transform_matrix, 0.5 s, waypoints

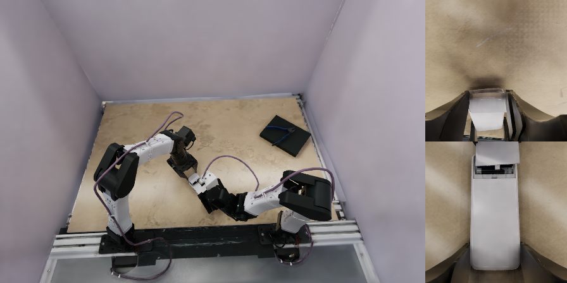R 165 -20 19, 62 51 -60, 63 -77 0, 54. L 271 62 33, 2 -9 -100, 62 -78 9, 45. Camera -182 -33 945, 56 -1 -83, -5 -100 -2
right matrix: 0.461 0.634 0.621 0.165 0.380 -0.773 0.507 -0.020 0.802 0.002 -0.598 0.019; gripper: 0.054
left matrix: 0.781 0.625 0.020 0.271 0.623 -0.776 -0.094 0.062 -0.043 0.086 -0.995 0.033; gripper: 0.045

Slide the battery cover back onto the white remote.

right matrix: 0.477 0.640 0.603 0.159 0.404 -0.768 0.497 -0.024 0.781 0.007 -0.625 0.013; gripper: 0.014
left matrix: 0.782 0.623 0.023 0.271 0.622 -0.778 -0.092 0.062 -0.039 0.086 -0.996 0.033; gripper: 0.000
